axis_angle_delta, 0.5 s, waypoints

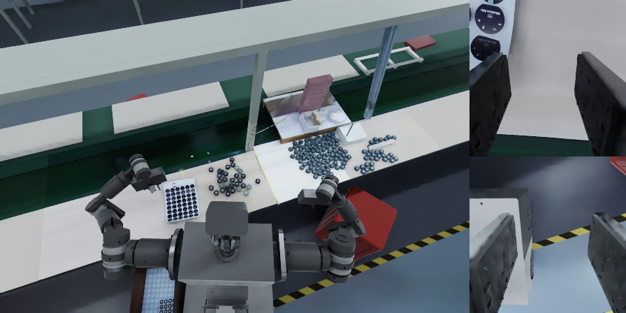R 295 -407 91, -1 3 -100, -1 -100 -3, 37. L 370 410 85, -2 -1 -100, -42 91 0, 33. Camera -134 -15 1278, 52 0 -86, 2 -100 1

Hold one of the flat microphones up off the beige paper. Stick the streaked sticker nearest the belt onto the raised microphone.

right rotation: -0.80 -0.24 0.55 0.1; gripper: 3.7
left position: 0.0 0.0 0.1; rotation: -0.04 0.01 -1.00 12.4; gripper: 3.2
